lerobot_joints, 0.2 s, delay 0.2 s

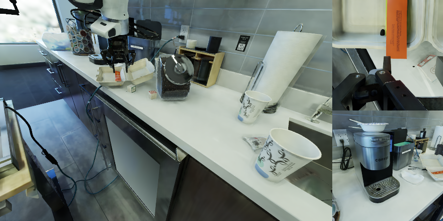R joints -18 3 -4 -131 24 134 76, 506 -147 107, 13 27 -95, 90 -44 0, 52. Camera 202 -706 298, 64 54 -55, 68 -72 9
{"j1.pos": -18.3, "j2.pos": 2.5, "j3.pos": -4.0, "j4.pos": -131.4, "j5.pos": 24.5, "j6.pos": 134.0, "j7.pos": 75.9, "grip.pos": 59}

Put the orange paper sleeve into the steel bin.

{"j1.pos": -18.6, "j2.pos": 0.1, "j3.pos": -4.0, "j4.pos": -134.4, "j5.pos": 26.0, "j6.pos": 134.4, "j7.pos": 75.4, "grip.pos": 59}
